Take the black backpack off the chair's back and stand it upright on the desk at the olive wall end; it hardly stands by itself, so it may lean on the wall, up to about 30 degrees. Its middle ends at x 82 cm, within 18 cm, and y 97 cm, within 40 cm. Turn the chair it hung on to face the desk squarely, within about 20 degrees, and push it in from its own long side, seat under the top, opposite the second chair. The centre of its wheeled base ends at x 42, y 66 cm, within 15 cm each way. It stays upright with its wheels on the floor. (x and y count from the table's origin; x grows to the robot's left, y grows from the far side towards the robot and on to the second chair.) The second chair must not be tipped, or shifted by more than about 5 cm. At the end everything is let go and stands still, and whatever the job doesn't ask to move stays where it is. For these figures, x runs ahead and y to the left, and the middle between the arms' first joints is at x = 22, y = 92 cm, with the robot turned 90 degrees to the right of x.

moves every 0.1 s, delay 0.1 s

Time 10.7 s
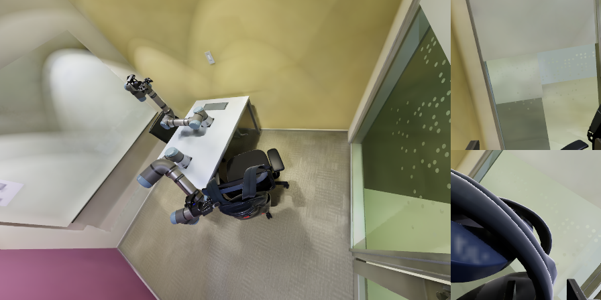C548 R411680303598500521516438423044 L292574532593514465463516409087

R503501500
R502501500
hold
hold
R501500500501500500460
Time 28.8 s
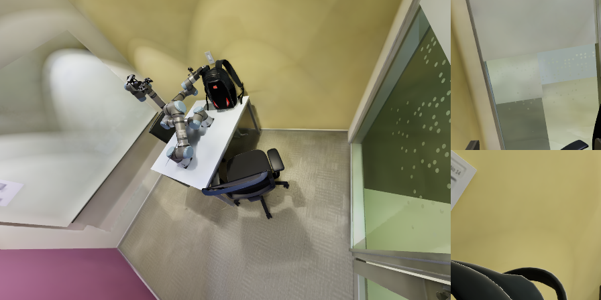C548 R395622623594488532520445419087 L292574532593514465463516409087

R491509520502498503500
R491509520502498504500
R491509520502498504500
R491509521502498504500
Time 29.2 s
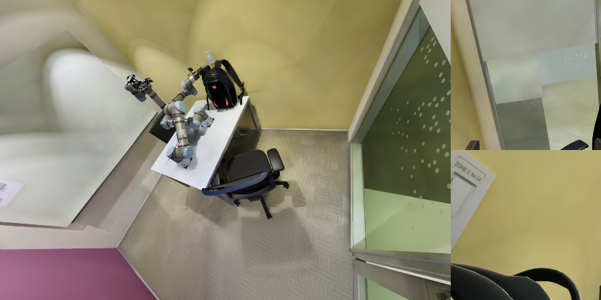C548 R392624629594490534524448418087 L292574532593514465463516409087

R491509520501497504500
R492509520501498504500
R489508517501498503500
R486508515501498502500
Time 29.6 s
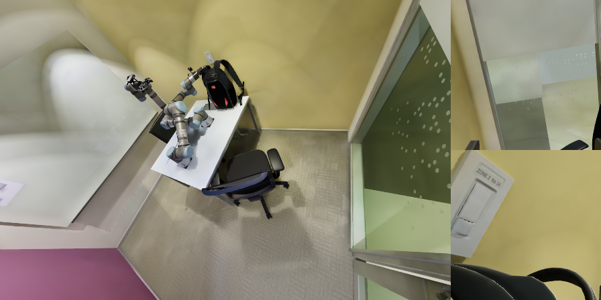C548 R390626634593493536527450418087 L292574532593514465463516409087

R483507513
R481507511500499502500
R480506510
R479506510
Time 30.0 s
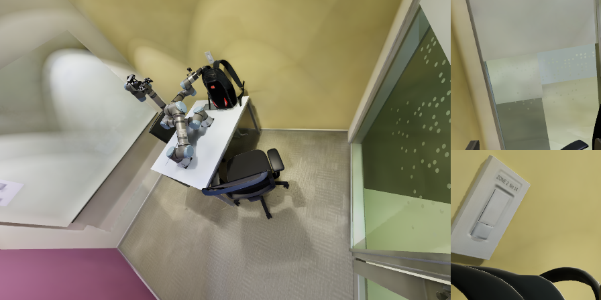C548 R386628638593494537529451418087 L292574532593514465463516409087

R479506510500500502500
R482506508
R481504504
R481502501
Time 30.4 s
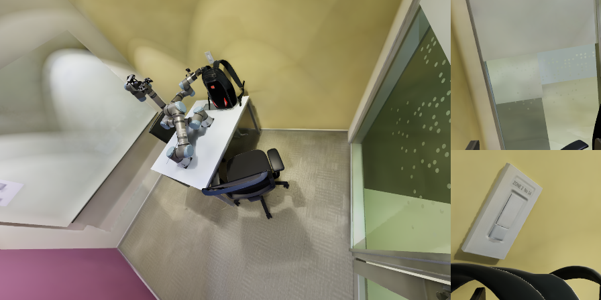C548 R381629640593495537530451418087 L292574532593514465463516409087

R479501498
R478498496
R477495494
R477495493
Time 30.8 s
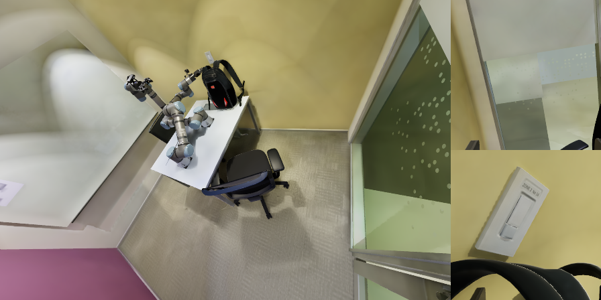C548 R376629640593495538531451418087 L292574532593514465463516409087

R477495493
R479495493
R480493491500500500500
R481491489500499501500
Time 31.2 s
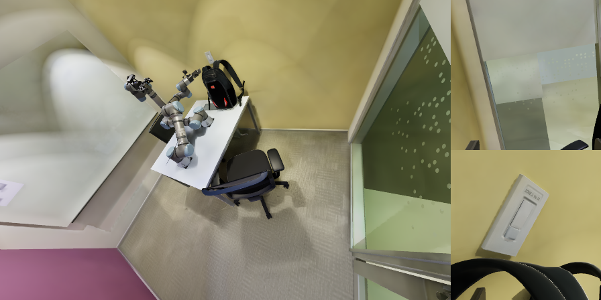C548 R370629639593495538531451418087 L292574532593514465463516409087

R482489487
R483488486500498502500
R483487486500498503500
R484488486500498503500
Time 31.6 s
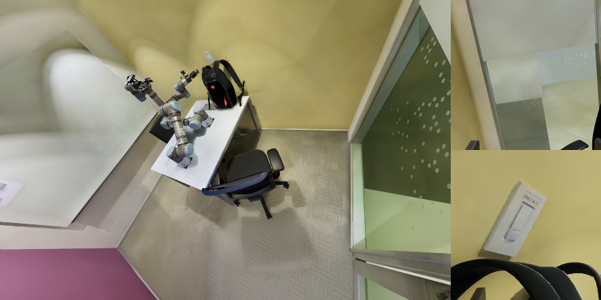C548 R365626637592496539533452419087 L292574532593514465463516409087

R489486486499495505500
R494484486498492508500
R499481486498489510500
R501484488498490510500
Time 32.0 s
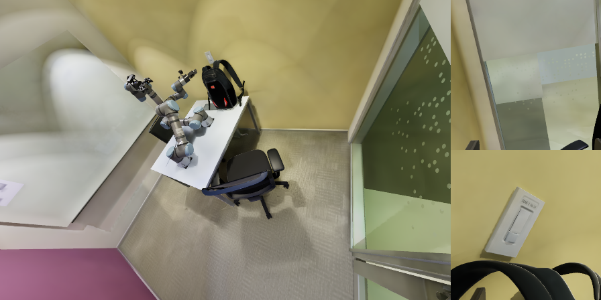C548 R362623634590501544539453421087 L292574532593514465463516409087

R504484487498490510500
R505484487498489510500
R506482486498489511500
R506482486498489511500
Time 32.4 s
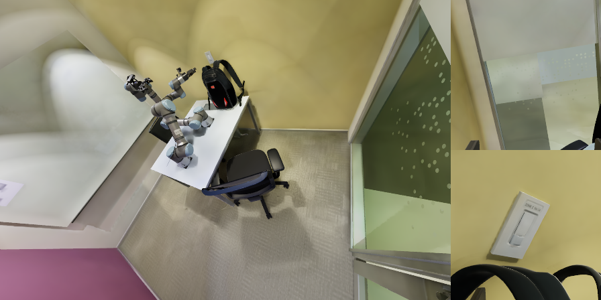C548 R363619632585509552550455426087 L292574532593514465463516409087

R506481486498489511500
R506481486498488511500
R506481485498488511500
R506481486498489511500
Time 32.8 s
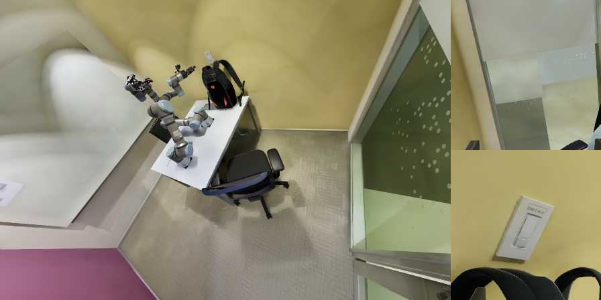C548 R364614630578517560561460432087 L292574532593514465463516409087

R506481485498489511500
R506481485498488512500
R506481485498488512500
R506481485498488511500
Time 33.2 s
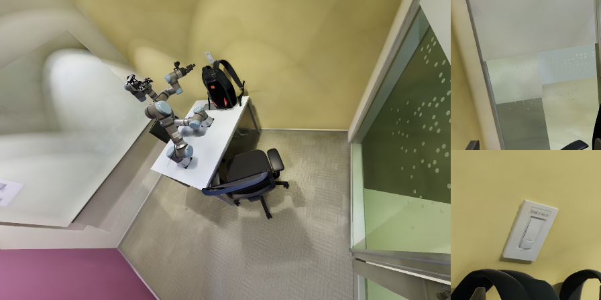C548 R365610627570525567571465439087 L292574532593514465463516409087

R506481485498488511500
R506480485498488511500
R506479485498488511500
R506480485498489511500
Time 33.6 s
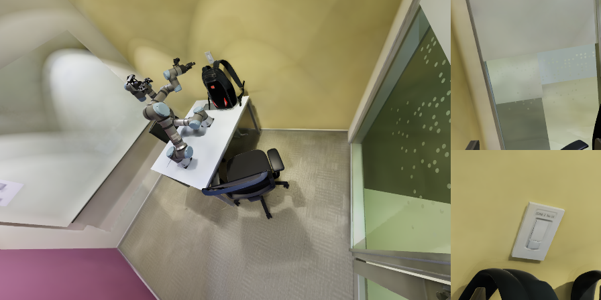C548 R366606624559532574580471448087 L292574532593514465463516409087

R506479485498489511500
R506479485498489511500
R506478485498488512500
R505479485498489511500
